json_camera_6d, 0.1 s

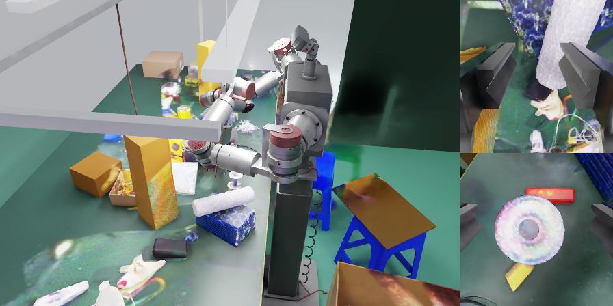R 25 89 1683, 19 98 11, -92 22 -32, 82. L -63 72 1469, -17 92 37, 57 39 -72, 36. Camera 1151, 0 -83 -56
{"right": {"position": [0.025, 0.089, 1.683], "rotation": [0.335, 0.037, -0.942, -0.923, 0.217, -0.319], "gripper": 0.082}, "left": {"position": [-0.063, 0.072, 1.469], "rotation": [0.802, -0.090, 0.591, 0.574, 0.392, -0.719], "gripper": 0.036}}

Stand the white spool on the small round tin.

{"right": {"position": [0.021, 0.081, 1.686], "rotation": [0.319, 0.027, -0.947, -0.928, 0.211, -0.306], "gripper": 0.082}, "left": {"position": [-0.063, 0.072, 1.469], "rotation": [0.802, -0.090, 0.591, 0.574, 0.392, -0.719], "gripper": 0.036}}
